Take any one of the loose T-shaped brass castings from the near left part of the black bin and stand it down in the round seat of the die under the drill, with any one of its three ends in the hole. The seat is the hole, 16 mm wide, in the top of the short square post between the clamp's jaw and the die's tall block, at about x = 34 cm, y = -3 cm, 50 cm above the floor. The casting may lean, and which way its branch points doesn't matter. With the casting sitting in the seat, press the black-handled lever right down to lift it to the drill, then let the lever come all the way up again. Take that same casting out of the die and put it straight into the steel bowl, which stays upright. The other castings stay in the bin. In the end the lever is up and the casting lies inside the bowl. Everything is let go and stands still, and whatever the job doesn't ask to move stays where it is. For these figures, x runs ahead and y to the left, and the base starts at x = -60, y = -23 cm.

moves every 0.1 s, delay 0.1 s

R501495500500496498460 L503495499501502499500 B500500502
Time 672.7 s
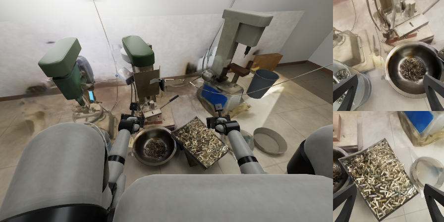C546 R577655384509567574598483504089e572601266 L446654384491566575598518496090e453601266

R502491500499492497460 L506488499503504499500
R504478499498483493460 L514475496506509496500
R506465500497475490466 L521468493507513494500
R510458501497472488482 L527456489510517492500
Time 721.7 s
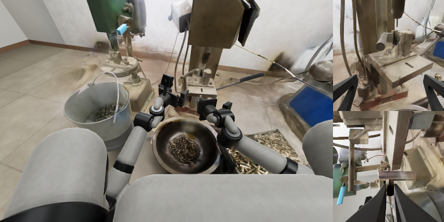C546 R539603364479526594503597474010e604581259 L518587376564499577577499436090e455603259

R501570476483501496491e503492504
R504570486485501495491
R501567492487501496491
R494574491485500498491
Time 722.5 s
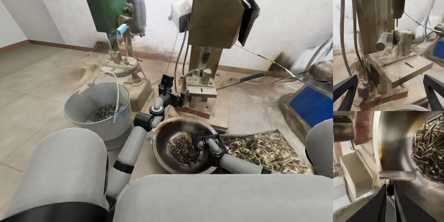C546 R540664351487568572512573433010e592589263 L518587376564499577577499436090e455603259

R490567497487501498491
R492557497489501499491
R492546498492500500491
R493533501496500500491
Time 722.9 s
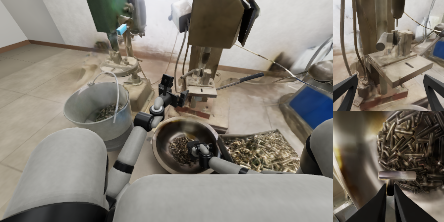C546 R538688349490580560514561422010e580594268 L518587376564499577577499436090e455603259

R495525503
R494523503
R496524503501499501491
R496520502
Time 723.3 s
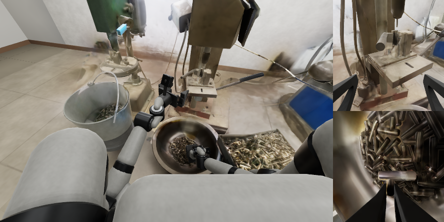C546 R538699349490581558513559420010e572596272 L518587376564499577577499436090e455603259

R495515504e480504506
R495507505e487504502
R494503500
R494503497
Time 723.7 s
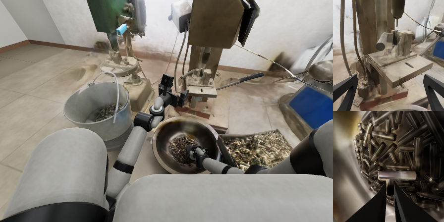C546 R538701351490580559512559421010e567597274 L518587376564499577577499436090e455603259

R497503497
R497501499
R497501499
R498502499
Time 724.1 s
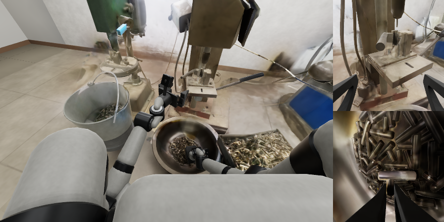C546 R538702350490580559513560421010e566597274 L518587376564499577577499436090e455603259

R498502499
hold
hold
hold
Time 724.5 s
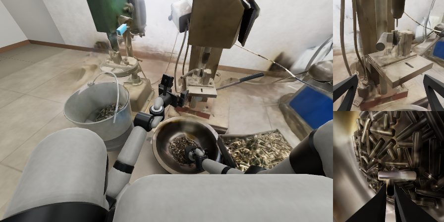C546 R537702350489580559513560421010e566597274 L518587376564499577577499436090e455603259

R500501500500500499524
R500501500500500500524
R500500500500500500519
hold
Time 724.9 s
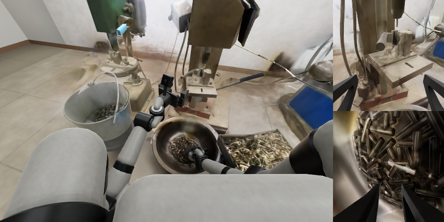C546 R537702350489580559513560421031e566597274 L518587376564499577577499436090e455603259

hold
hold
hold
R501497497
R502493494
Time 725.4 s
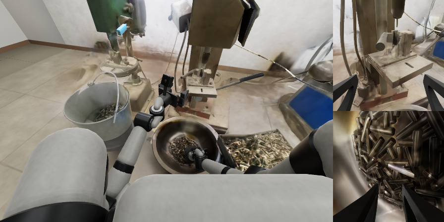C546 R536701350489579560514561422031e568597272 L518587376564499577577499436090e455603259

R503484488
R507477482
R508473479
R509473479
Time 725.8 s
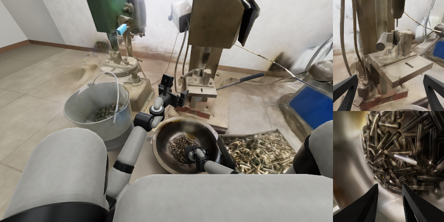C546 R536691346489579560513561422031e576597266 L518587376564499577577499436090e455603259

R508481485
R506489490
R504496494
R501500496
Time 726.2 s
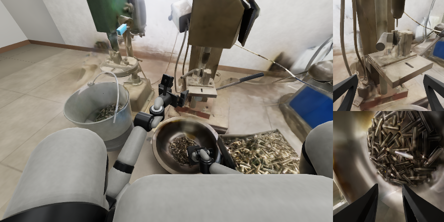C546 R538685342490579560514561422031e583596262 L518587376564499577577499436090e455603259

R501502497
R500502497
R500501497
R500501497
hold
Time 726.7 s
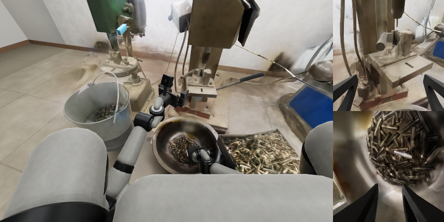C546 R538685342490580559514560421031e584595262 L518587376564499577577499436090e455603259

hold
hold
hold
hold
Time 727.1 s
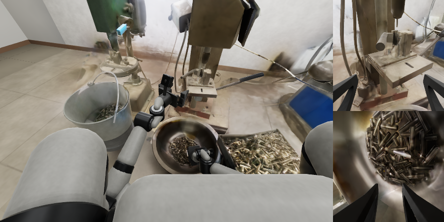C546 R538685341490580559513560421031e584595262 L518587376564499577577499436090e455603259

hold
hold
hold
hold
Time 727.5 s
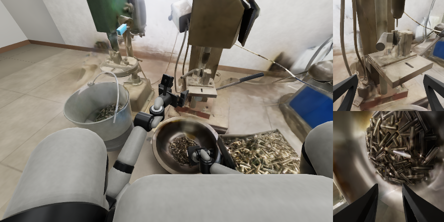C546 R538685341490580559513560421031e584595262 L518587376564499577577499436090e455603259

hold
hold
hold
hold
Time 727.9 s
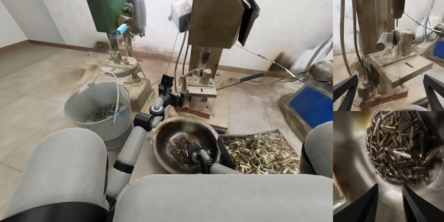C546 R538685341490580559513560421031e584595262 L518587376564499577577499436090e455603259

done
